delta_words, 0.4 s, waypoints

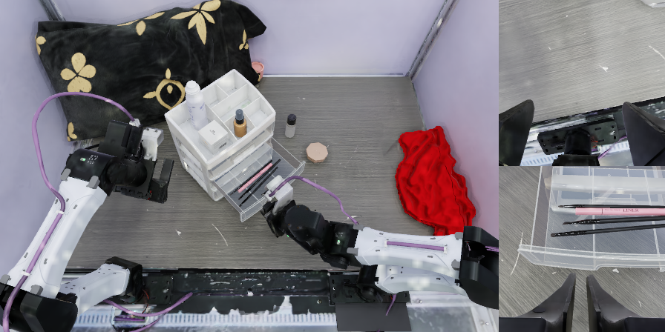R 30 844 351, -61 39 69, 75 -2 66, 12. L -260 775 373, 10 91 41, 97 0 -25, 87. Camera 966, -1 87 49, 100 1 0

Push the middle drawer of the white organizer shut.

R left 75 up 4 away 80 tipaway 1 ccw 1 tipleft 2 L right 0 open 1
